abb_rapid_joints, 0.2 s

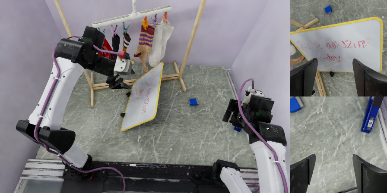R joints -10 46 51 -49 5 5, 221 -358 201, 70 -22 -68, -30 -95 0, 67. L joints -16 93 116 -84 54 78, 280 104 358, 6 -87 -50, -93 14 -35, 61. Camera -126 46 831, 57 0 -82, 4 -100 3
T_ROB_R: MoveAbsJ [-10.3,45.6,51.5,-48.8,5.5,4.9], vmax, fine, tool0;
T_ROB_R: g_MoveTo 66.7;
T_ROB_L: MoveAbsJ [-16.1,92.6,116.2,-84.1,54.3,78.3], vmax, fine, tool0;
T_ROB_L: g_MoveTo 61.4;

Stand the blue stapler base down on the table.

T_ROB_R: g_MoveTo 65.8;
T_ROB_L: MoveAbsJ [-16.5,92.7,117.0,-86.2,56.4,79.3], vmax, fine, tool0;
T_ROB_L: g_MoveTo 61.9;
